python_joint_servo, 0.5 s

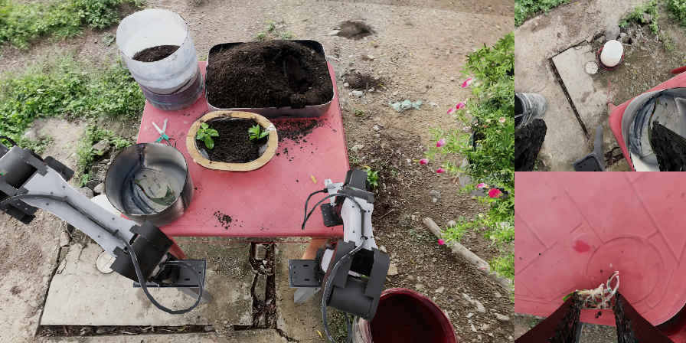R joints -18 62 28 -46 -6 -26, 168 -268 27, 18 4 -98, 14 -99 -2, 32. L joints 61 73 95 -82 0 -1, 127 466 312, 24 44 -87, 88 -48 0, 94. Camera -164 -36 962, 47 1 -88, 0 -100 -1
right.servo_j([-0.312, 1.088, 0.483, -0.805, -0.100, -0.454])
right.gripper.move(0.032)
left.servo_j([1.062, 1.271, 1.652, -1.428, -0.002, -0.013])
left.gripper.move(0.094)

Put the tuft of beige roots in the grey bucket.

right.servo_j([-0.314, 1.034, 0.571, -0.952, -0.096, -0.457])
right.gripper.move(0.031)
